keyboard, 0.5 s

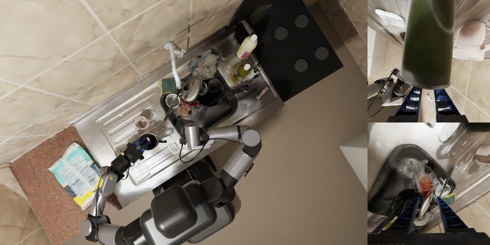R 12 1295 69, -11 94 32, -95 -19 23, 46. L -210 1257 -53, 68 36 64, -72 18 67, 21. Camera 1423, 0 100 4, 100 0 0

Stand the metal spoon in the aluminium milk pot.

R> d29 f16 w17 q10 l10 L> a13 r15 s14 k1 z17
